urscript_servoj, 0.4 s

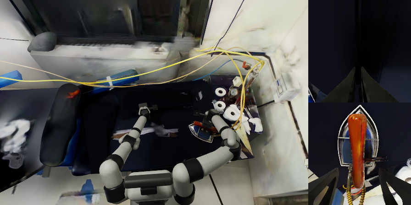R joints -66 63 -78 -78 16 26 -55, 424 -416 157, 0 1 -100, 90 -43 0, 68. L joints -34 -17 -18 -36 -71 29 -43, 630 39 40, 43 5 -90, -89 -12 -43, 9. Camera -97 -33 1386, 51 -1 -86, -7 -100 -2
servoj([-1.1518, 1.0970, -1.3679, -1.3689, 0.2877, 0.4565, -0.9654]) # right
rq_move(61) # right
servoj([-0.5883, -0.2973, -0.3216, -0.6233, -1.2336, 0.5012, -0.7457]) # left
rq_move(230) # left

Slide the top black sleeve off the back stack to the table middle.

rq_move(58) # right
servoj([-0.7081, -0.2142, -0.6449, -0.5960, -0.8054, 0.5860, -0.6623]) # left
rq_move(255) # left
